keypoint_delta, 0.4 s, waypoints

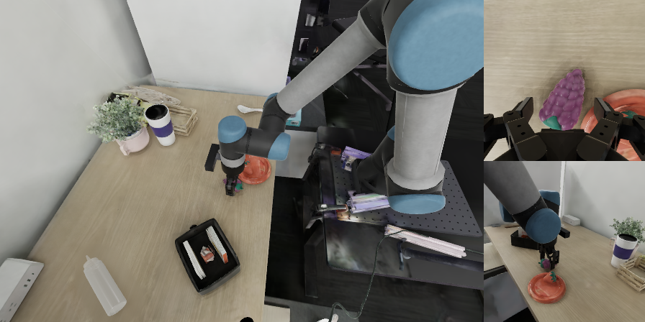R -29 738 436, 0 100 0, 17 0 98, 75. Camera 766, 0 81 59, 100 0 0

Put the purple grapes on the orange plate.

R502502499508501540494501461
